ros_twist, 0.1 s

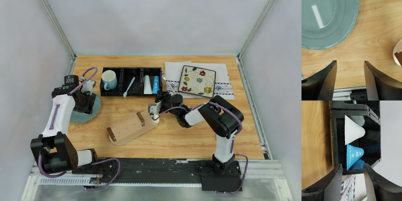R 375 -14 77, 63 71 -30, 44 -1 90, 31. L 247 349 134, 35 -3 -94, -20 -98 -5, 43. Camera -167 10 952, 50 2 -86, 1 -100 -1

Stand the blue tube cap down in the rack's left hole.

right_twist: {linear: {x: 0.038, y: 0.024, z: -0.046}, angular: {x: -0.04, y: 0.06, z: -0.02}}
right_gripper: {position: 0.031}
left_twist: {linear: {x: 0.000, y: 0.000, z: 0.000}, angular: {x: 0.00, y: 0.00, z: 0.00}}
left_gripper: {position: 0.042}
